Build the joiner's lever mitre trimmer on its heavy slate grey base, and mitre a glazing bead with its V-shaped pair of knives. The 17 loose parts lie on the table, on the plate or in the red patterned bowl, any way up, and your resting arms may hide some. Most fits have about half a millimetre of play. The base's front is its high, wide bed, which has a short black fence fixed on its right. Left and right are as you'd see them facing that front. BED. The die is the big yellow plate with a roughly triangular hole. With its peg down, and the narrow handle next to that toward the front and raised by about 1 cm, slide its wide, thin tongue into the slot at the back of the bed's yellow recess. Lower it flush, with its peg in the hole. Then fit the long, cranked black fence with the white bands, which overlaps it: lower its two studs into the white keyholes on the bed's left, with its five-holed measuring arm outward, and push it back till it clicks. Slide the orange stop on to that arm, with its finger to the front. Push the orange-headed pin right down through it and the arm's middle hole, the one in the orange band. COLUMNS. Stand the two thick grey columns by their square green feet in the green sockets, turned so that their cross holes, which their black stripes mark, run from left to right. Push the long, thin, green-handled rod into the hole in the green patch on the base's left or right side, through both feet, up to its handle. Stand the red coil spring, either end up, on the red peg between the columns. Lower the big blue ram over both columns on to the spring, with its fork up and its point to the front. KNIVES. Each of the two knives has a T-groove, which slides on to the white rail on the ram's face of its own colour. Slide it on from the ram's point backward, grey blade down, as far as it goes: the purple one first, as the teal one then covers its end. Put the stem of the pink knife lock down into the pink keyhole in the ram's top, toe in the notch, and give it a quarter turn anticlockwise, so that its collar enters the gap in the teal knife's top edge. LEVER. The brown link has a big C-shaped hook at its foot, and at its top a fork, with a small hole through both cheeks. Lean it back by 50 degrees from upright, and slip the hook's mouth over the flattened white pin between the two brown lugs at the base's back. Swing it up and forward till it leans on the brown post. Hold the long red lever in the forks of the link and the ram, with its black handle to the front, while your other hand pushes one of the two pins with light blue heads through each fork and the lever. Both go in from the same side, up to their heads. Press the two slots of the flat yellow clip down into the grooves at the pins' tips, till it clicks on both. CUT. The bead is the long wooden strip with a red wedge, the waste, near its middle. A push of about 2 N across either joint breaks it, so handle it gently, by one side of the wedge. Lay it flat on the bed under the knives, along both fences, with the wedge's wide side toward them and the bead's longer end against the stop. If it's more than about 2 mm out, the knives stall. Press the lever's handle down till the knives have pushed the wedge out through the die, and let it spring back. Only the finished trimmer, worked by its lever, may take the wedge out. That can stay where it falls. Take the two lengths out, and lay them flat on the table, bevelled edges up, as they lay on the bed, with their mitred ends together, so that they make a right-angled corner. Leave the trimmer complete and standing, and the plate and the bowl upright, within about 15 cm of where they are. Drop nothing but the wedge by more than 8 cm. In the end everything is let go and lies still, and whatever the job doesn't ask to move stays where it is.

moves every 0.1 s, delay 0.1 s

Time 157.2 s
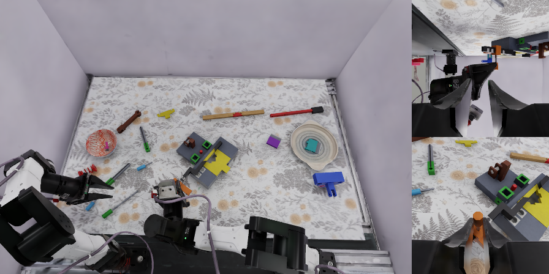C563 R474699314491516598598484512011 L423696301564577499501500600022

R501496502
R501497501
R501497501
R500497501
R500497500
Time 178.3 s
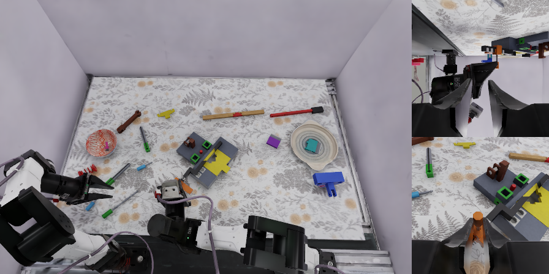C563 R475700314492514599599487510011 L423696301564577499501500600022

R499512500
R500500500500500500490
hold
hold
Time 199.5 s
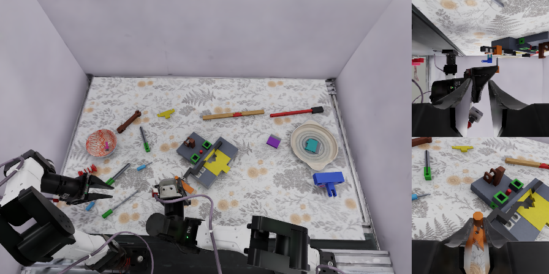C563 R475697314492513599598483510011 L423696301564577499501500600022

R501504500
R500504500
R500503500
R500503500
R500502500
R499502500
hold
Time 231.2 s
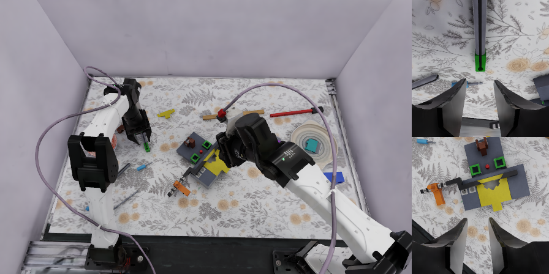C563 R512668325450570551579513560027 L439714357502600499594498535037

R490474506508497508500
R490473507508497508500
R491474507508498508500
R492476508507499508500
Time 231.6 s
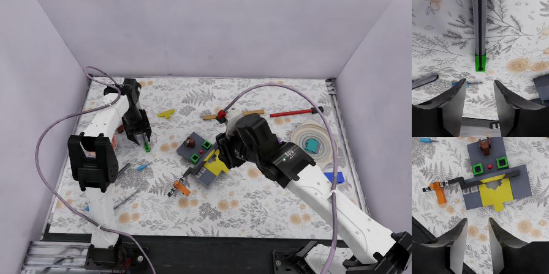C563 R511667324448569550577514562027 L439714357502600499594498535037

R493480508506500506500
R494486506504500504500
R496492504502500502500
R498499502
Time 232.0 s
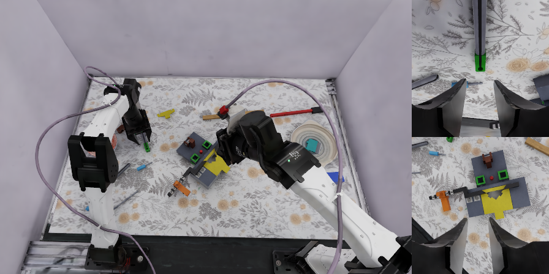C563 R510662326443563554576515563027 L439714357502600499594498535037

R500503500
R501504499
R500504499
R500505499
R501504499
R501504499
R501504499
R500504499
R501504499
R500504499
R501504500
R501504499
R501504500
R500504499
R500503500 L500504501
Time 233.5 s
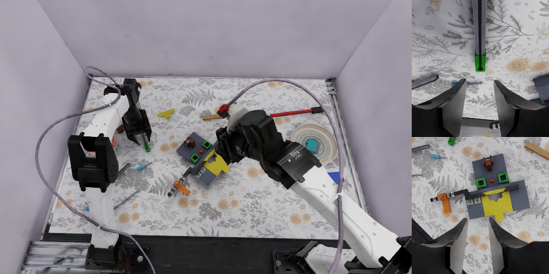C563 R509661327443562554576515564027 L439714357502600499594498535037

R500502500 L499508502501500501500
L499511503
L499515502
L499519499
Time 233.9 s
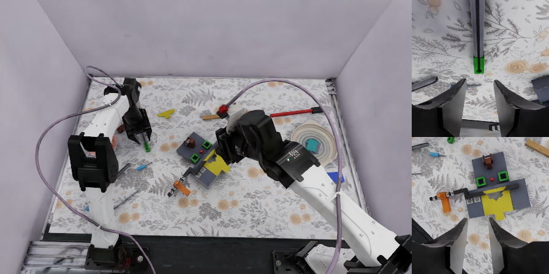C563 R509662327443563553576515563027 L439714359502600502594497535037

L499522497
L499521496
L499521496
L499520495
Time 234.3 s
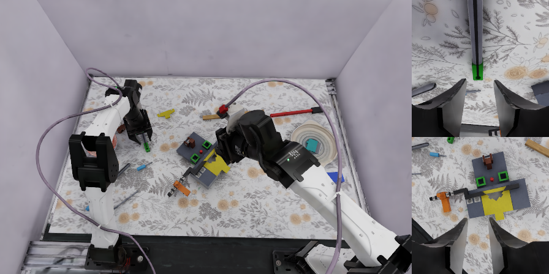C563 R509662327443563553576515563027 L439717359502600502594497535037

L499519495
L499519495
L499519495
L499517494
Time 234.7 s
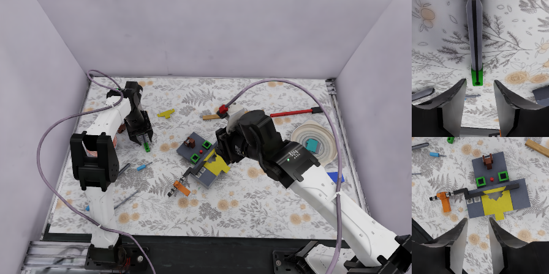C563 R509662327443563553576515563027 L439720360502600503594497535037

L499516494
L499513494
L498512494
L498512493497500501500
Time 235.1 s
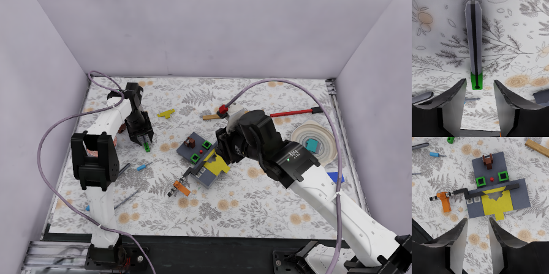C563 R509662327443563553576515563027 L439721360502600503594497535037

L498512493497500501500
L498510494497500501500
L499506497
L499502500
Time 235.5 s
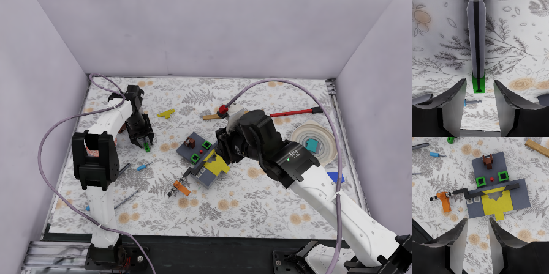C563 R509662327443563553576515563027 L439724358502600500594498535037

hold
hold
hold
hold
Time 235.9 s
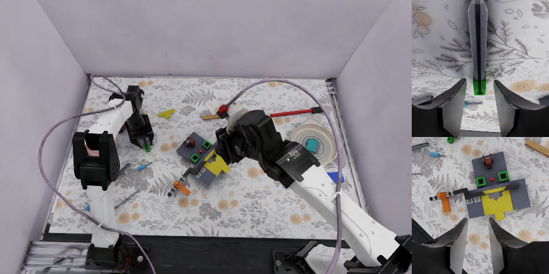C563 R509662327443563553576515563027 L439724358501600500594499535037

L500499500500500500463
L500499500500500500463
L500499500500500500475
L500499500500500500485
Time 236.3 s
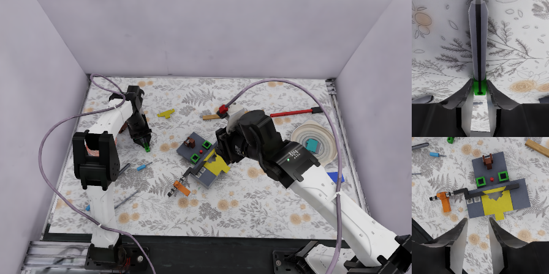C563 R509662327443563553576515563027 L438724358501600500594499535016

L500499500500500500485
L500499500501500500485
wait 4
R500500500501500500505 L499494500
R500500500500500500505 L499489500
L499482500
L499474501
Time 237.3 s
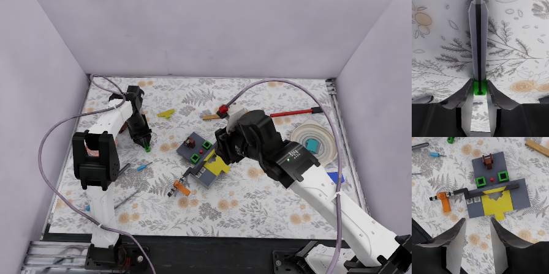C563 R509662327443563553576515563031 L438724358501600501594499535016

L503465502502501500490
L506458504504503499490
L514457504508506497490
L521455503511509496490
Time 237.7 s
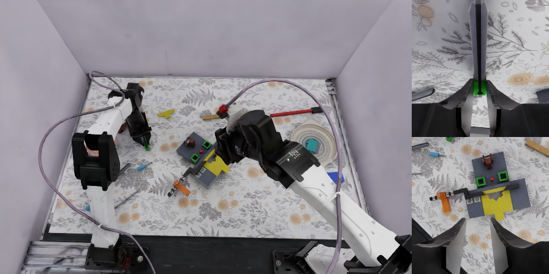C563 R509662327443563553576515563031 L439720358501600500594499534016

L528453502517512494490
L534455501520514493490
L538461500523516491490
L540464505525517490490
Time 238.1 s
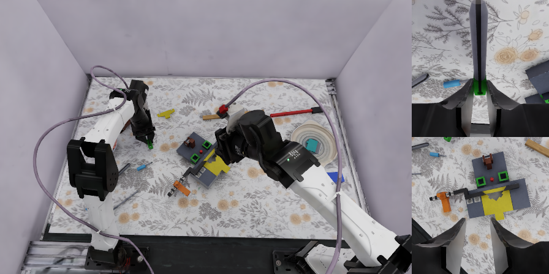C563 R509662327443563553576515563031 L446710355504599510597494524016

L541467506526518490490
L541468508527518490490
L541469508528518489490
L542469507529518489490
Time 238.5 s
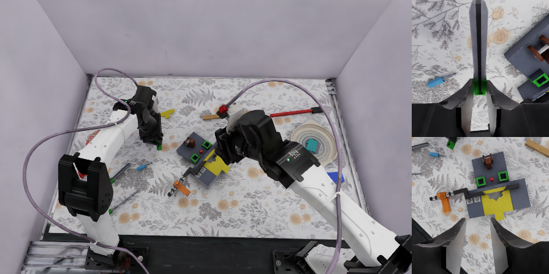C563 R509662327443563553576515563031 L457705352513595527599485506016

L542469506530518489490
L543468506530518488490
L543468505531518488490
L543468505531518488490
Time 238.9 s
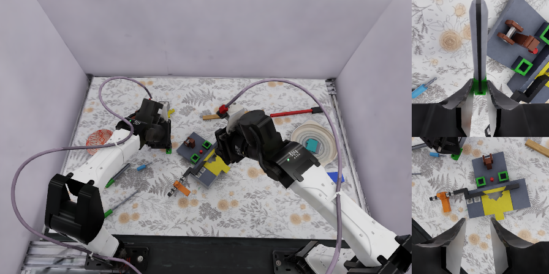C563 R509662327443563553576515563031 L467702347525587542597478487016

L543468503531518488490
L544466502532518487490
L544464501532518486490
L544463500532517486490
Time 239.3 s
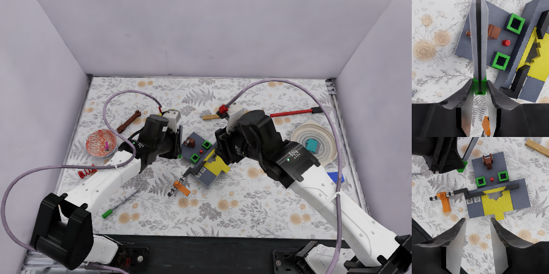C563 R509662327443563553576515563031 L476701341539575553591476468016

L545461499533517485490
L545460497533517485490
L544459495533516484490
L544456495533515484490
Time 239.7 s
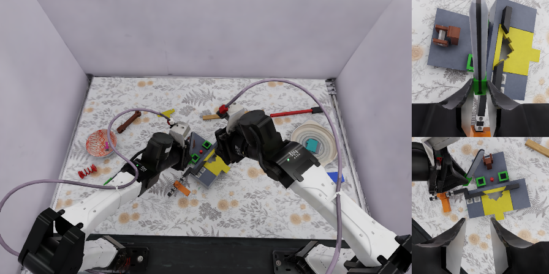C563 R509662327443563553576515563031 L486699335553559560583476450016

L534457501527511486490
L532456502525510486490
L528457503524508487490
L523462502520507488490
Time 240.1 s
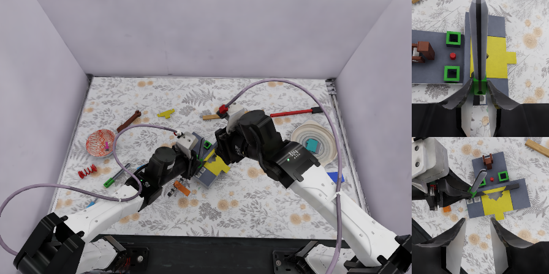C563 R509662327443563553576515563031 L494696330565544563575479437016

L523465500519506489490
L520464503518505489490
L519465503517504490490
L517468502515504491490
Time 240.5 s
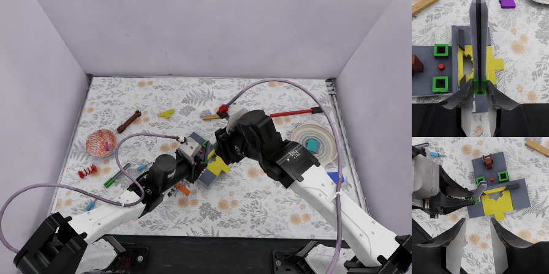C563 R509662327443563553576515563031 L499694328571534562570481431016

L515470504514503491490
L514473504513503492490
L511475505511502493490
L512477505510502493490
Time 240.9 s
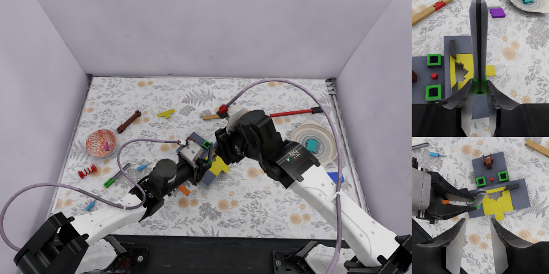C563 R509662327443563553576515563031 L502691326574526562567482428016

L512480504510502494490
L511482504509502494490
L509483504508501495490
L507482506508500495490
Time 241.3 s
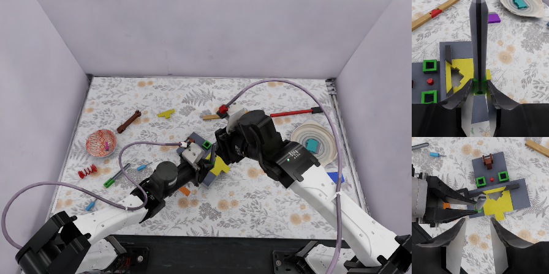C563 R509662327443563553576515563031 L504690325576523561565483426016

L506482506507500496490
L505484506507500496490
L505485506506501496490
L504486506506501497490
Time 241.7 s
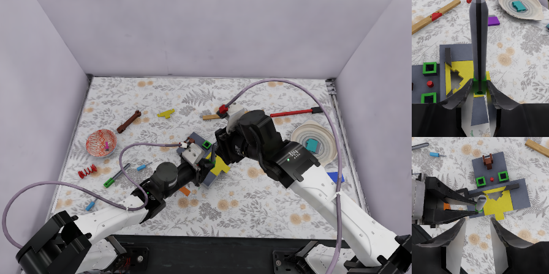C563 R509662327443563553576515563031 L505689325576520562565483426016

L503488505504501497490
L503490503503500498490
L502493502
L502495501
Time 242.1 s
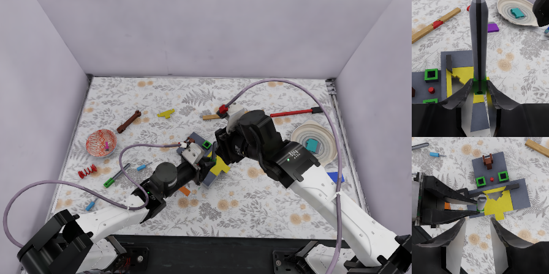C563 R509662327443563553576515563031 L505687326576516562564485425016

L501496502
L501497502
L501498501
hold
